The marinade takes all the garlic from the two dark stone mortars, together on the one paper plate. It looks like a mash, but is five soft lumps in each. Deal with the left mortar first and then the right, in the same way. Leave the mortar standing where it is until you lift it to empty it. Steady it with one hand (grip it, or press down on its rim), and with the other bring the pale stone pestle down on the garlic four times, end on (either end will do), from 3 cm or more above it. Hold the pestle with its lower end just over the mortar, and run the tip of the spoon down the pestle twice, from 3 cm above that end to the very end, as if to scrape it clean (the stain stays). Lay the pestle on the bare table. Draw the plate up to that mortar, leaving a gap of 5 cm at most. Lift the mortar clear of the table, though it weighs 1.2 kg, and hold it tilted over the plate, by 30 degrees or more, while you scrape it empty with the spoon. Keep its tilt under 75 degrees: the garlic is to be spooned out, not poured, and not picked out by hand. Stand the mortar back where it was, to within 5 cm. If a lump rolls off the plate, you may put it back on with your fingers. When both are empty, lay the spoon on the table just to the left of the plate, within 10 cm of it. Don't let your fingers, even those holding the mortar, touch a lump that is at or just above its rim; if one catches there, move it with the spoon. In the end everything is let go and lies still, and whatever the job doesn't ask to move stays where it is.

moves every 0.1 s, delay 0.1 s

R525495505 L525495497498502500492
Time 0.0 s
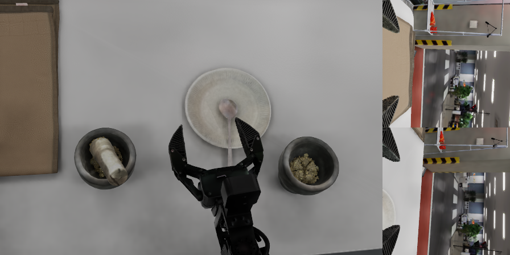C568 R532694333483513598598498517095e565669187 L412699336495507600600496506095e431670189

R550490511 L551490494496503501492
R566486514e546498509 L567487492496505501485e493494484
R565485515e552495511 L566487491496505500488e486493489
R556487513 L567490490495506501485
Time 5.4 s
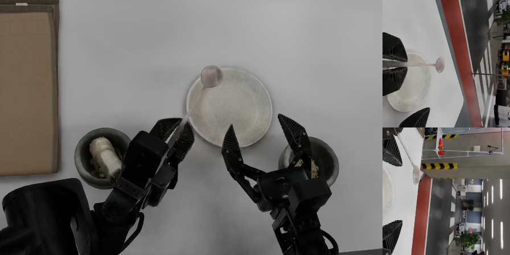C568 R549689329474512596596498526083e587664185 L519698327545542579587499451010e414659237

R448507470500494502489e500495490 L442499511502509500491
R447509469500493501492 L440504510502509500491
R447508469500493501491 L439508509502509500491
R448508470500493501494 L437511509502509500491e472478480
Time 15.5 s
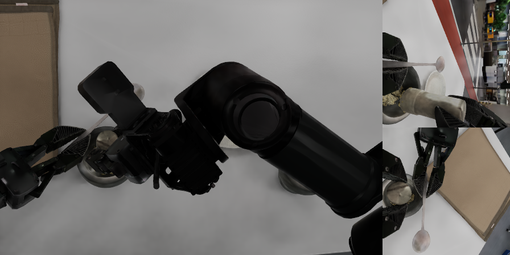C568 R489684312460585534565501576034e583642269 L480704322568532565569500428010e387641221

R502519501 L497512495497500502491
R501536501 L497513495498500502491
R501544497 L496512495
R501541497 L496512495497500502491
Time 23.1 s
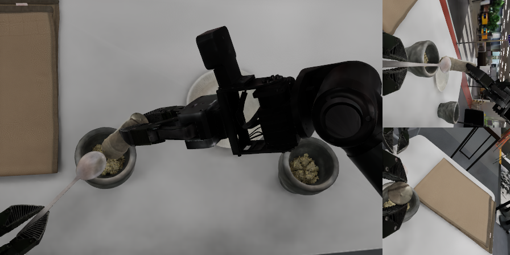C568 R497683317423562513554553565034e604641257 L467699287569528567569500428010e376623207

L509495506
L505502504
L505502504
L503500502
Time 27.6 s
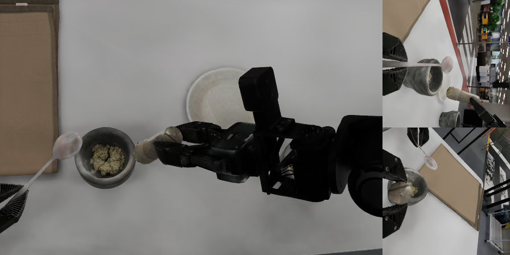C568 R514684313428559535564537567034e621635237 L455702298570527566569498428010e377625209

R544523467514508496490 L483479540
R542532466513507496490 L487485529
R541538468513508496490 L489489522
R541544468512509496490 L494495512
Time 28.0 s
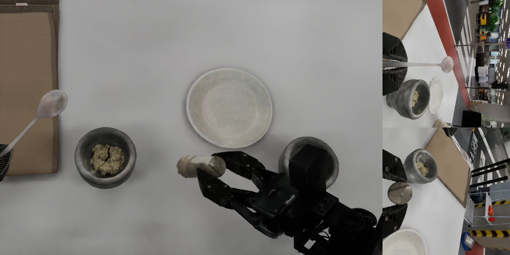C568 R532690304435549559573517566034e633619219 L449695311570527566569499427010e376623212

R541546469512509496490 L497498506
R535541475510507497490 L499499502
R528538480507506497490 L498499502
R516527490504503498490e490524477 L498500502
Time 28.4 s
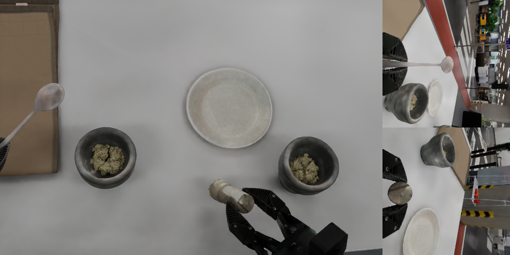C568 R548706295446537575581502558034e632622210 L448694313570527566569499428010e376623212

R505521495e491519482 L499500501
R502511501
R501508500
R503508496
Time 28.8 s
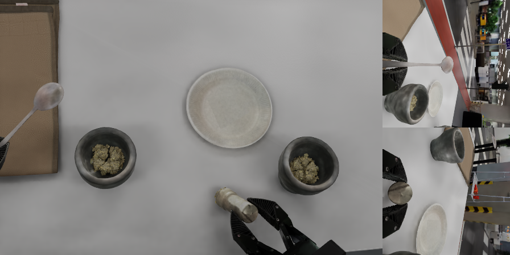C568 R549711294446537576582501558034e630628205 L448694313570527566569500428010e376623212

R506511491
R507515488
R507520487
R507524487
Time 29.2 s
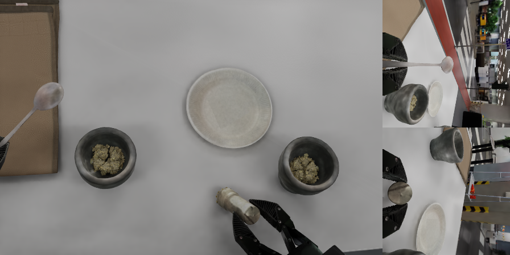C568 R550712293445534577582501558034e629630204 L448694313570527566569500428010e376623212

R508528485497500497490
R507529486497500497490
R506528489497500498490
R503519493497500499520
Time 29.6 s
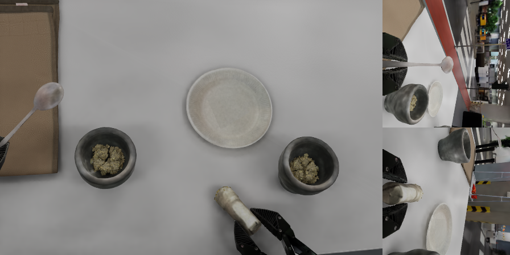C568 R552720290446536576582501558034e627634201 L448694313570527566569500428010e376623212

R502509496498500499520
R501505497499500499518
R500504497500500499508
R500504497
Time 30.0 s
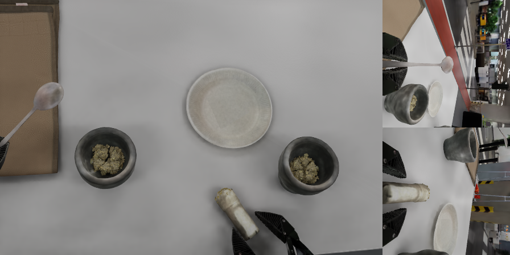C568 R553721289446536576582501557052e626635201 L448694313570527566569500428010e376623212

R500504497
R500502498
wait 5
R503482497500499498500
R506463494500498496500
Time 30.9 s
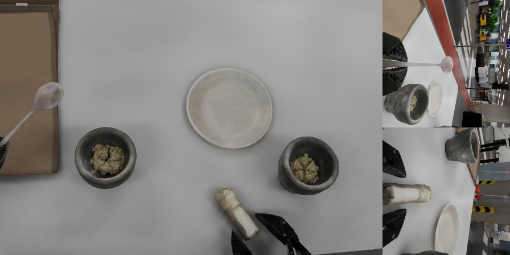C568 R553721288447537576582500557052e627633201 L448694313570527566569500428010e376623212

R502470505501495489495
R497488514502493483495
R496492522503492480490
R496492525503492480493
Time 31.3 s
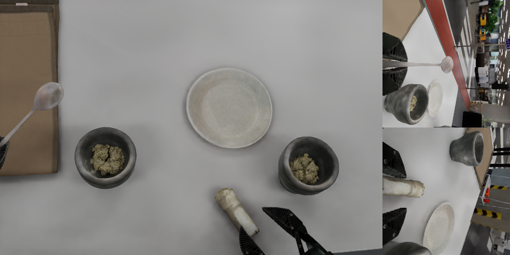C568 R555715290450547573576484563048e633621209 L448694313570527566569500428010e376623212

R495491526504491480490
R495491525504491480493
R495491526504492480489
R494491526504492480492
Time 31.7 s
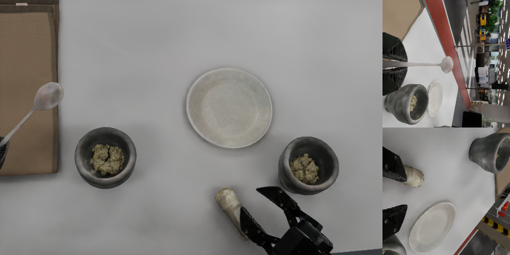C568 R555714299459560569559459570038e633619215 L448694313570527566569500428010e376623212

R494491525504492480490
R494492525504492481493
R493495524503492481491
R493498523503492480493
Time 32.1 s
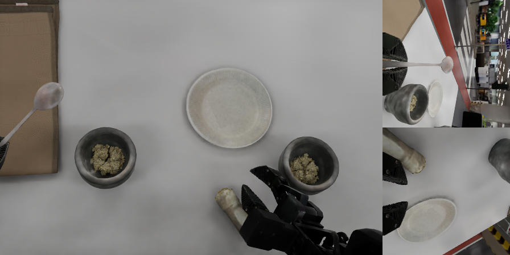C568 R555713310473568568531439573027e629630218 L448694313570527566569500428010e376623212

R492501521503492480495
R493505519503491480500
R495508518502491480500
R496510518502492479500
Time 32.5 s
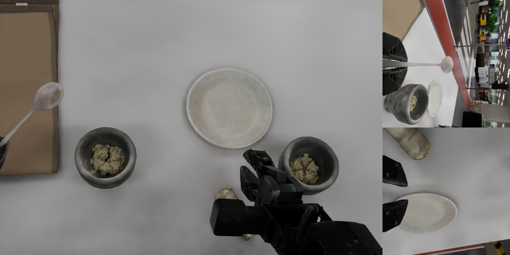C568 R554714317485571569506431572022e623639226 L448694313570527566569500428010e376623212

R496506511501495488500
R496503503500498497500
hold
hold
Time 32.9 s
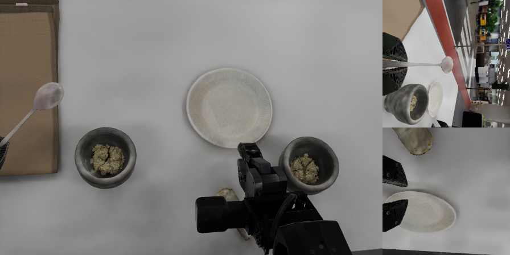C568 R552716320491572569492430571022e618643233 L448694313570527566569500428010e376623212

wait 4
R500509506
R499518511
R500517512
R500512510
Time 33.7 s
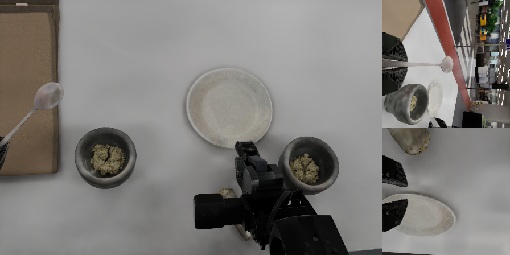C568 R552721323491572569492431571022e617644234 L448694313570527566569500428010e376623212

R500505510
R500501510
R500501510
R499501510
